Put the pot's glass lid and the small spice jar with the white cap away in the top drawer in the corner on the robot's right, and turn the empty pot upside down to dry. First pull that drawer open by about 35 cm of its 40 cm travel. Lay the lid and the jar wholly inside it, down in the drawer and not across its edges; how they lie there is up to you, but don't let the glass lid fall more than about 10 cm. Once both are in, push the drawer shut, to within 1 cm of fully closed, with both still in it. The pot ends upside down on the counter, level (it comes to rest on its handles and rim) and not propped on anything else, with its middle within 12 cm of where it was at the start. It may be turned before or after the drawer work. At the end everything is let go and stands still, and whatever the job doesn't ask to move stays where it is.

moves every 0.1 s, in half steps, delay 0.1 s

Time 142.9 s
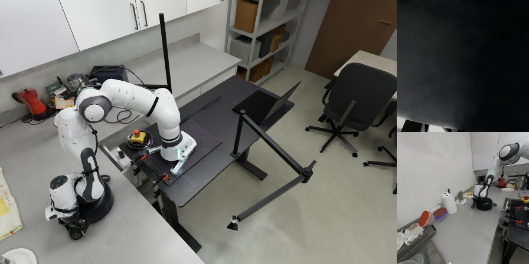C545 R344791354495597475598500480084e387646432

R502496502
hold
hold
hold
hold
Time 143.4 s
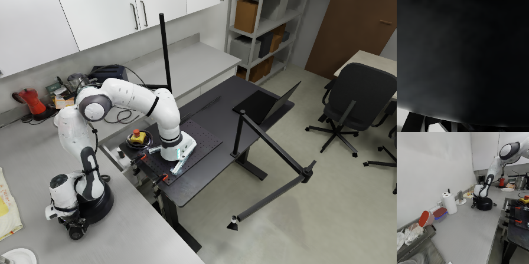C545 R344790354495597475598500481084e387644432

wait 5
R499484490504500500500
R500466480510500499500
R496438480516498501500
R492414483520496500500
R489390493524484500500
R486376503528474500500
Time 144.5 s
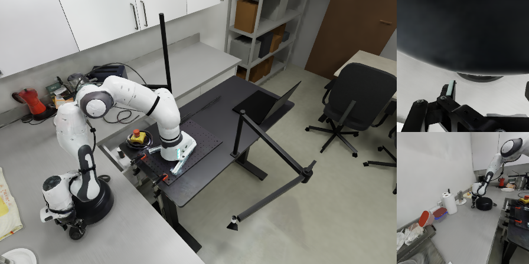C545 R344782351497598481599499483084e390639432

R483368516526474500500
R478366524524478498500
R482376550518486498500
R488384569514492499500
R496400595510498501500
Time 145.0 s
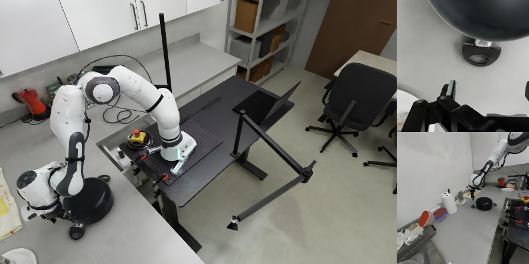C545 R342758354501600496600499497084e398626435

R506410614508500501500
R510438591506500503500
R511462559
R510480527
R509492507
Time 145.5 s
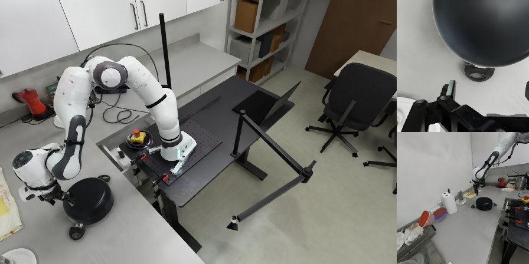C545 R342746369501600500600499498084e405615443

R502494502
R496496500
R494496499
R494496499
R496498498
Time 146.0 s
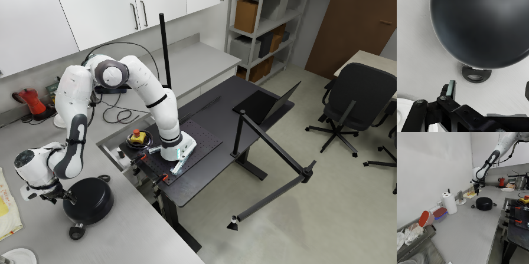C545 R343745370501600500600499498084e407614443

R496500498
hold
hold
hold
hold
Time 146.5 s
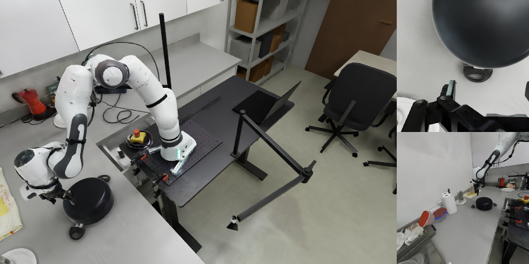C545 R342745370500600500600500498084e407613443

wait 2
R498502500e500500498
R493504507502496504500e500500498
R483508516505490508500e500500496
R472512525507482513500e502500496
R461514538512472519500e501500494
